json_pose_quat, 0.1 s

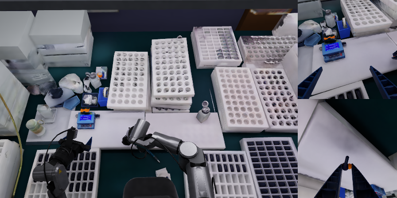R 476 77 90, 26 24 -94, -68 73 0, 19. L 437 317 218, 80 -21 -57, -26 -97 0, 101. Camera 46 -15 1302, 49 -3 -87, -3 -100 2
{"right": {"position": [0.476, 0.077, 0.090], "rotation": [0.167, -0.358, 0.916, 0.066], "gripper": 0.019}, "left": {"position": [0.437, 0.317, 0.218], "rotation": [0.061, 0.878, -0.116, 0.461], "gripper": 0.101}}

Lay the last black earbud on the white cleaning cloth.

{"right": {"position": [0.455, 0.049, 0.093], "rotation": [0.161, -0.371, 0.912, 0.063], "gripper": 0.012}}
